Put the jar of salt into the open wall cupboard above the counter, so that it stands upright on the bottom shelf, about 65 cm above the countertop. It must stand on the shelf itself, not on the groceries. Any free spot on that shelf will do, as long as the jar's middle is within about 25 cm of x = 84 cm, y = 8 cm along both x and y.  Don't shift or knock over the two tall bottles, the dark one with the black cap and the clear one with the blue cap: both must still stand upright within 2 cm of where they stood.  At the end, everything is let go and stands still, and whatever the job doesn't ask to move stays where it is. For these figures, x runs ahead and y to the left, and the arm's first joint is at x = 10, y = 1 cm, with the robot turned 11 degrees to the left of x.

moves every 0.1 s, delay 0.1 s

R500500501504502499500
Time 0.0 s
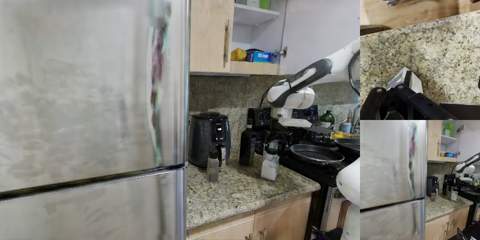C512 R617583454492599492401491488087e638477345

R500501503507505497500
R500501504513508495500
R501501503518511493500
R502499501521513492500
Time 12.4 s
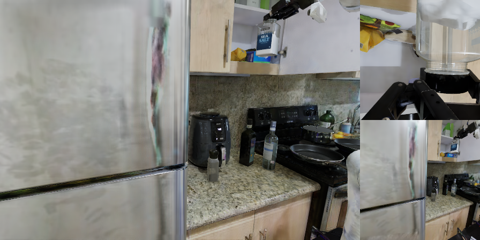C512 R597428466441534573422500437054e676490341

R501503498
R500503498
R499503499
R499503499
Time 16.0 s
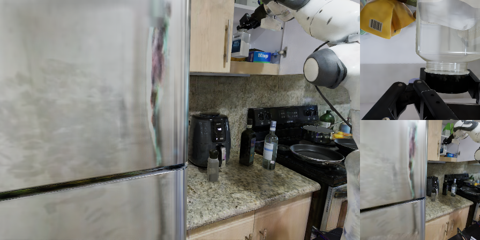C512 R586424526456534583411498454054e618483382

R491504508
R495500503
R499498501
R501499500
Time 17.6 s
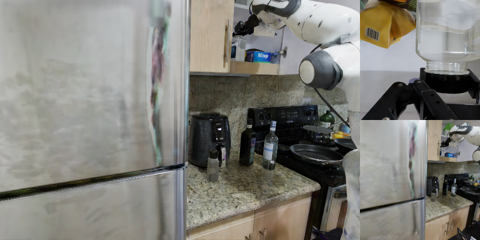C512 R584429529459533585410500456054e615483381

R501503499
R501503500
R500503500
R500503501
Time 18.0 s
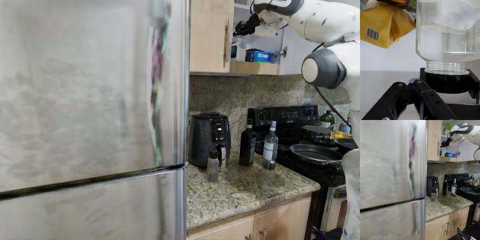C512 R584429529458533584411500455054e616482380

R500503501
R500503501
R500503501
R500503501
R500503501
R500503501
R500503501
R500503501
R500503501
R500503501499501500527
R500503501499501500527
R500503501499501500527
R500500501500501500520
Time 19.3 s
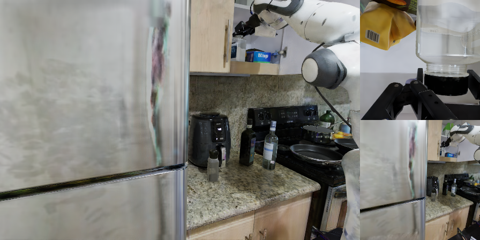C512 R584430529458534584411501455065e616482380

R500497500501501501511
R500495500
R499495500
R499495499
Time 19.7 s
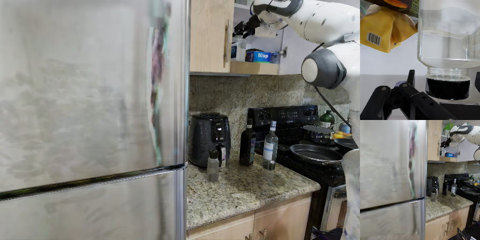C512 R584431529458535584411501455081e616482380

R498495499
R498495499
R498496500
R499497500
hold
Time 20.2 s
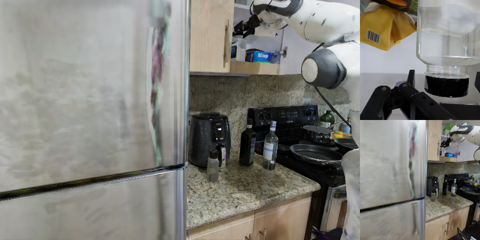C512 R584430529458534584410501455081e616482380

R504493492
R508487484
R514478471
R519472461
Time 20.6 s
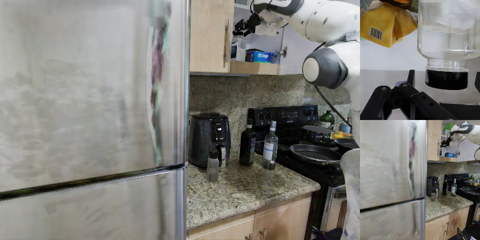C512 R585427527461534586409502458081e617482378

R521470457497496501500
R516488472496495503500
R510499483496495502500e555496496
R509495478498497501500e557497495
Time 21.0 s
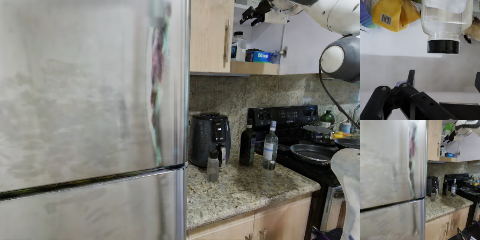C512 R592417516461533586409501458081e624479373

R506487469498496500500e561498494
R511480460498496500500e565499494
R513484466498497499500e564500498
R514488473497498499500e562501501
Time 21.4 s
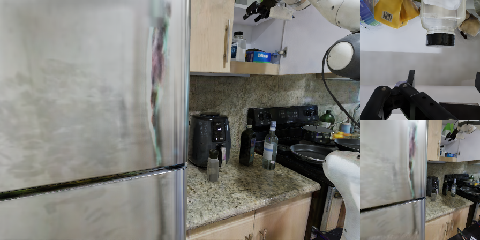C512 R593413511459532586410501457081e626478370

R512493480497498499500e560502505
R508496486e557502508
R504499491e554503510
R500501495e551504513
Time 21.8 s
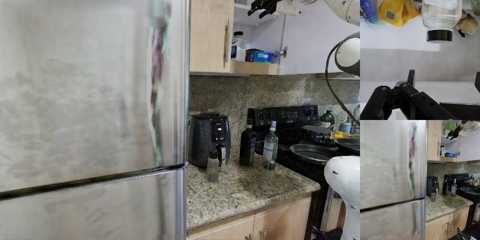C512 R596411506459533585410500456081e628477367

R498502498e549504513
R499502498e548504514
R500501499e548504514
Re548504514
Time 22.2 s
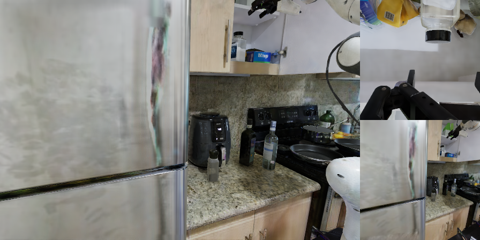C512 R596411505458533585410500456081e629477367

Re548504514
Re548504514
R501499501e548504514
R501499503e548504514
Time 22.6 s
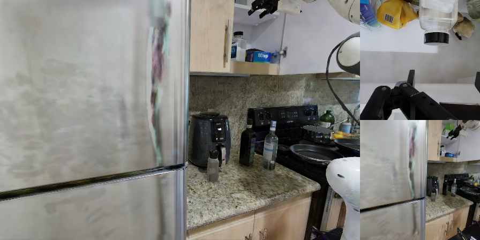C512 R596411504458535584411500455081e629477367

R501500503e548504513
R501500502e548504512
Re548504511
Re547503510
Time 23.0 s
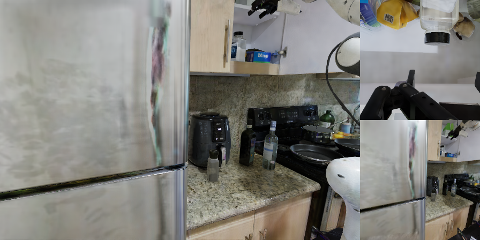C512 R596411505458535584411500455081e629478368

Re547503509
Re547503509
Re547503509
Re547503509
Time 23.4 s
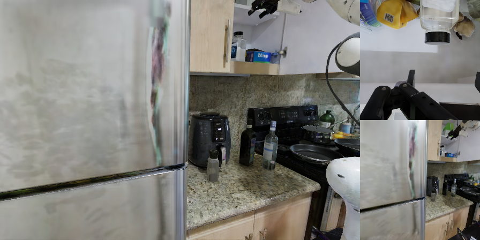C512 R596411505458535584411500455081e629478368

Re547503509
Re547503509
Re547503509
Re547503509
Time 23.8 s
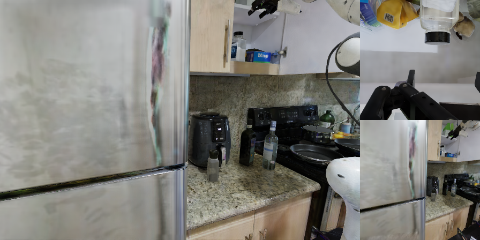C512 R596411505458535584411500455081e629478368

Re547503509
Re547503509
Re547503509
Re547503509
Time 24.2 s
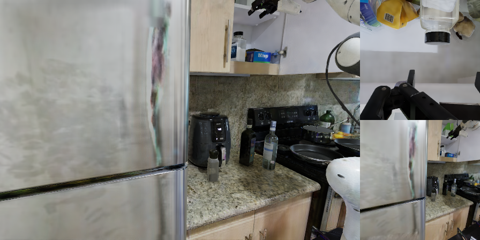C512 R596411505458535584411500455081e629478368

Re547503509
Re547503509
done
